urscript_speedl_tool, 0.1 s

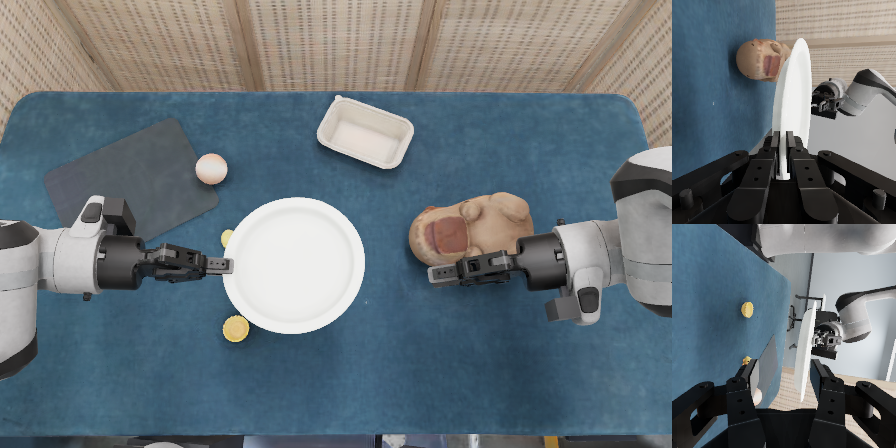R 156 639 161, -95 30 -8, -29 -95 -11, 46. L -161 650 177, 98 21 1, 21 -98 0, 6. Camera 872, 1 94 35, 100 -1 0

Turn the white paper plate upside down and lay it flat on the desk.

speedl(in_tool([0.015, -0.012, 0.018, -0.23, -0.21, 0.24]), a=5) # right
rq_move(124) # right
speedl(in_tool([-0.042, 0.036, 0.101, 0.02, -0.08, 0.01]), a=5) # left
rq_move(254) # left
